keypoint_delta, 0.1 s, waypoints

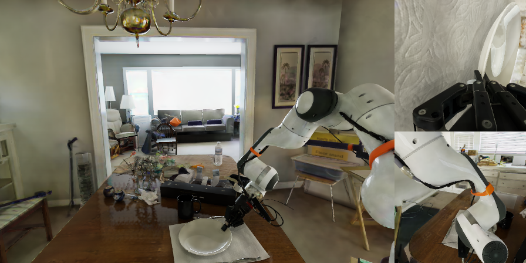R 116 583 816, -68 62 -39, -53 -79 -31, 4. Camera 611, 0 18 98, 100 1 0

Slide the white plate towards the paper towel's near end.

R545471510497495498501501501
